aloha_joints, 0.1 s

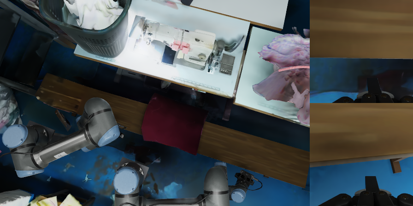R joints -157 -179 -72 12 109 -61, 255 -1017 411, 49 -33 -81, -12 -94 31, 0. L joints -136 -172 -124 41 96 -53, 205 -82 413, 25 -11 -96, 9 -99 14, 0. Camera 170 -370 2155, 19 7 -98, 36 -93 0
[-2.381, -2.998, -2.170, 0.711, 1.675, -0.917, 0.00, -2.739, -3.118, -1.263, 0.214, 1.901, -1.059, 0.00]

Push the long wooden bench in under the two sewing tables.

[-2.381, -2.998, -2.170, 0.711, 1.675, -0.917, 0.00, -2.779, -3.148, -1.236, 0.214, 2.030, -1.027, 0.00]
